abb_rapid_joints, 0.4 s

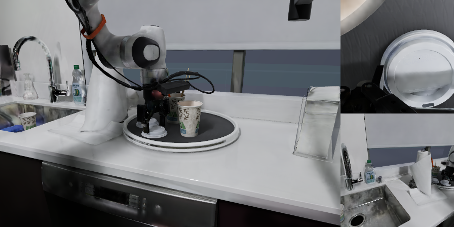R joints -30 28 17 -112 -12 139 -86, 603 -143 35, 0 0 -100, -99 17 0, 81. Camera -49 -541 310, 86 44 -27, 46 -89 0
MoveAbsJ [-29.7,27.8,17.2,-111.6,-12.2,138.7,-85.8], vmax, fine, tool0;
g_MoveTo 80.7;

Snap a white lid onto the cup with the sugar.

MoveAbsJ [-30.5,25.2,18.2,-111.2,-10.5,135.6,-87.0], vmax, fine, tool0;
g_MoveTo 63.8;
